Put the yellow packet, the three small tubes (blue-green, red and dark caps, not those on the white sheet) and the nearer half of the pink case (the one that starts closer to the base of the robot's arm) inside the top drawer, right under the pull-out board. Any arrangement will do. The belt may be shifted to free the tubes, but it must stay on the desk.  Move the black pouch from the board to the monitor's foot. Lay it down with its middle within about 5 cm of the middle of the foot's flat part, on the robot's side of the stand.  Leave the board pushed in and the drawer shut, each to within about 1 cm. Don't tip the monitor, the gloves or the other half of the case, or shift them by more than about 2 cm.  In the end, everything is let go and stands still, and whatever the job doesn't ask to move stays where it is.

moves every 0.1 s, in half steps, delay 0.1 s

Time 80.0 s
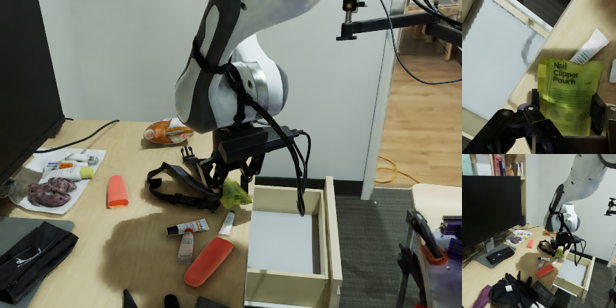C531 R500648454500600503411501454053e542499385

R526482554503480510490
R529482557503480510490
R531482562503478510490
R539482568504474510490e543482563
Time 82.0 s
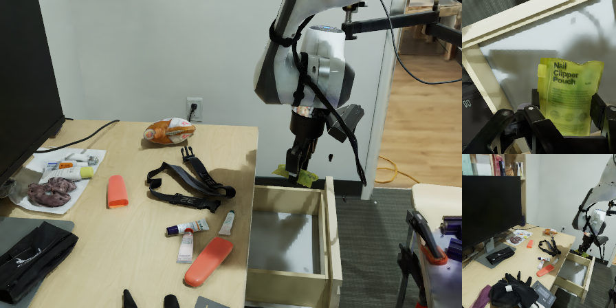C531 R537659485491600502453497412053e560503420

R478578564508484507490
R477580566510486508490
R478588571510484508490
R480572565508488507490
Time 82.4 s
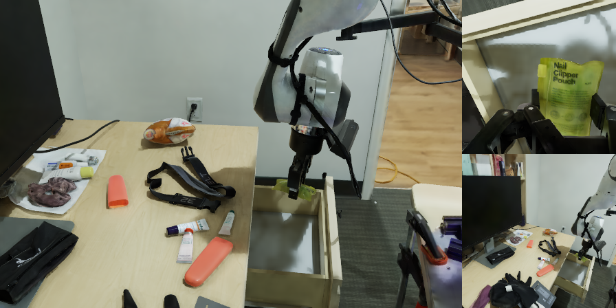C531 R537672489490600501463498407053e560514428

R483576569508494507490
R483580573509498506490
R480590576509500506490
R480572570507500505490
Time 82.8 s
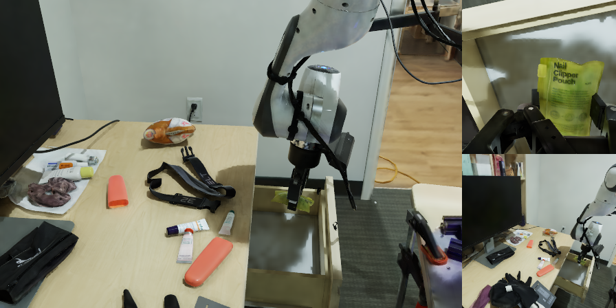C531 R537682492490599501466498406053e560522432

R482578570507500505490
R483580573506500507490e518600535
R485582574506500507490e521604532
R485572567506500507490
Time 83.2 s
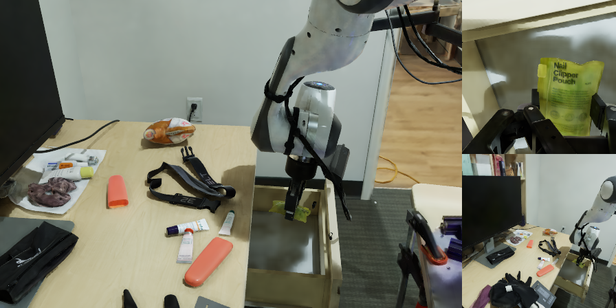C531 R537692496490599502466498406053e559533435

R485566563506502507490
R481556557504502506490
R479548552504502506490
R480538548504502506490
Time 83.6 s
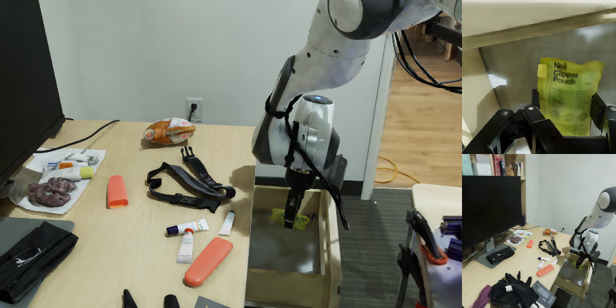C531 R537702499490599503467499406053e560544437

R483534543502504505490
R484528539502504505490
R485526537502504505490
R486524535502504505490
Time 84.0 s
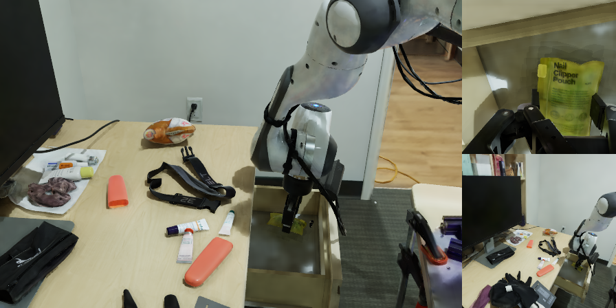C531 R536706500489599504467500405053e560548437

R484524534502504505490
R484522534
R485516533
R486512533
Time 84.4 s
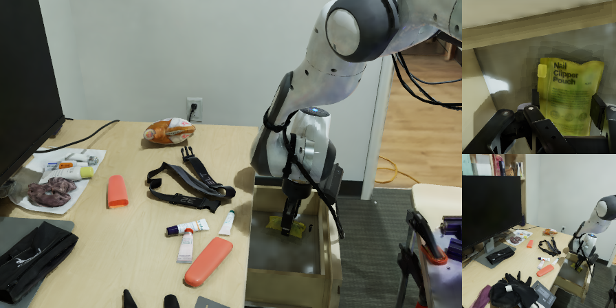C531 R536709501489599504467500406053e560551437

R487506531
R487504531
R488504530
R488504530
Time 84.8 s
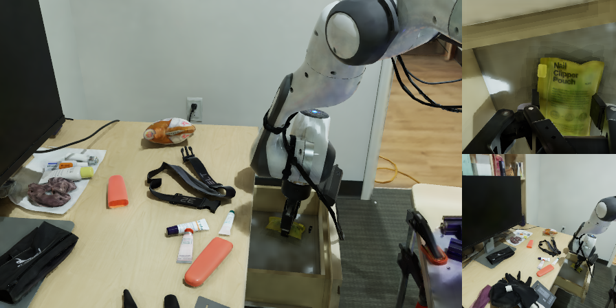C531 R536709501489599504467500406053e560552437

R489504526
R492502520
R495502513
R496500505
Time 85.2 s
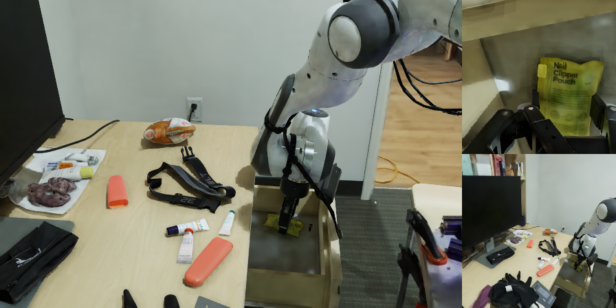C531 R535709505488599505466500406053e562554438

hold
hold
hold
hold
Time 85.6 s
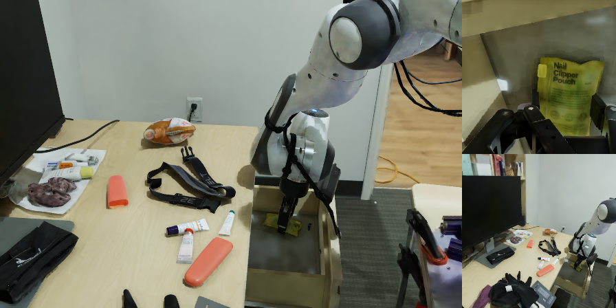C531 R534710505487599505465500406053e562555438

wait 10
R503498499
R503498499
R504498500
R504498502
R504496502
R502496501
hold
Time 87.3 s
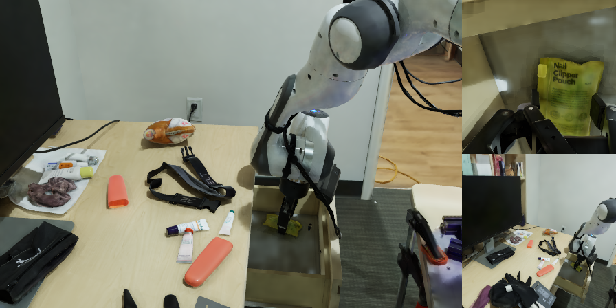C531 R534710505487599504466500406053e562555438

hold
hold
hold
hold
hold
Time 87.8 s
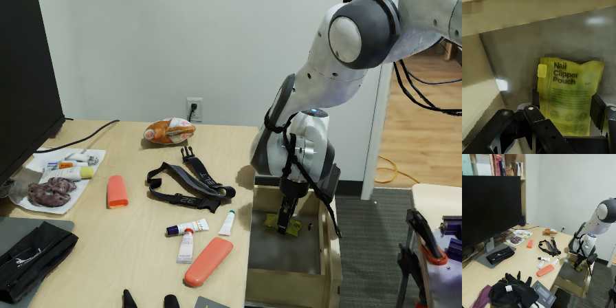C531 R534709505487599504466500406053e562554438

hold
hold
R499502502500500500514
R499502502500500500514
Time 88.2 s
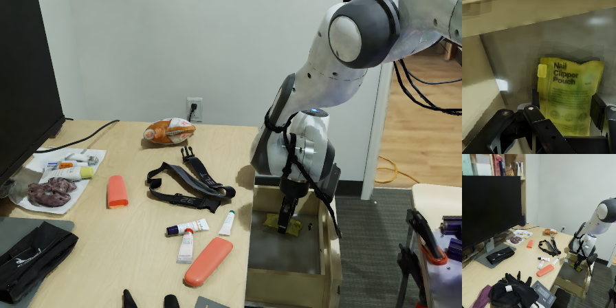C531 R534709505487599505466500406053e562554438

R499500502500500500514
R499502502500500500508
hold
hold
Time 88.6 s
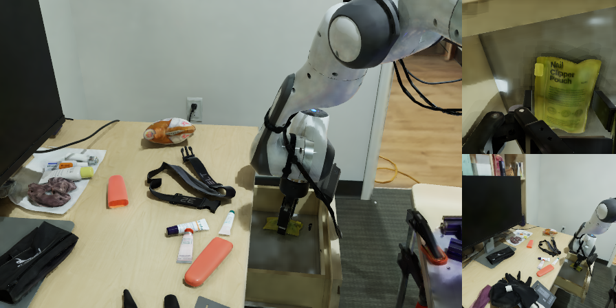C531 R534709504488599504466500406067e562553438

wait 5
R501474503
R504448502
R504416491
R506390479
R506366453
R507354425
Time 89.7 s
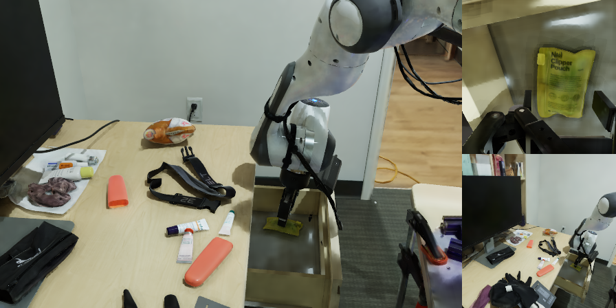C531 R534699506488599506465501406066e561543437

R504354396496494500500
R503392404496492500500
R502394395496488498500
R503398393499474497500
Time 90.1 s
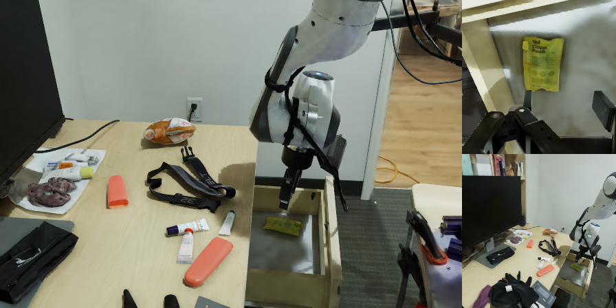C531 R534682497488599505466501406066e561525434

R499394385499460497500
R493388379499450497500
R492384376500444496500
R492384376500440496500
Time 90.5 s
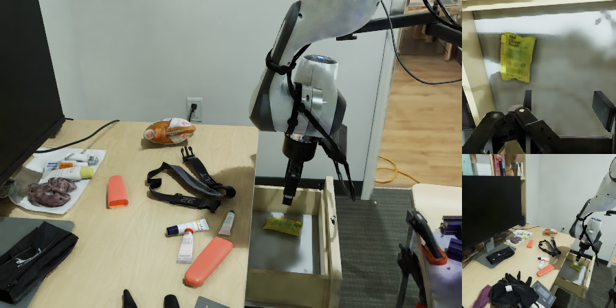C531 R533670485489599503481501402066e561512428

R495384375502438494500
R490394377500438494500
R485404377500438494500
R476422384500442494500
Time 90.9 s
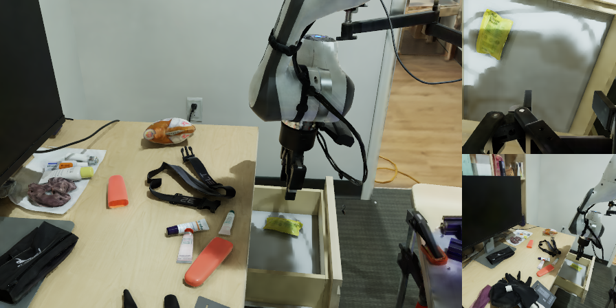C531 R529656470491600502508503400066e563497417

R469440390500444496500
R474456410498454495500
R469470416498456495500
R463480422498456495500
